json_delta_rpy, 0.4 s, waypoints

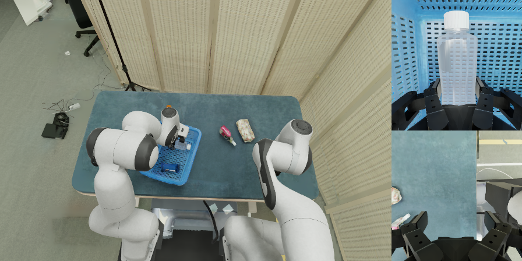R 307 -332 296, -1 0 -100, -100 -1 1, 85. L 483 145 40, -1 -1 -100, -99 16 1, 49. Camera -88 -5 1255, 48 2 -88, 8 -100 2

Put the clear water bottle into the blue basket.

{"right": {"position": {"x": 0.1, "y": 0.0, "z": 0.0}}, "left": {"position": {"x": 0.8, "y": 5.5, "z": -10.7}, "rotation": {"roll": 0.6, "pitch": -0.4, "yaw": -0.6}, "grip": 0.79}}
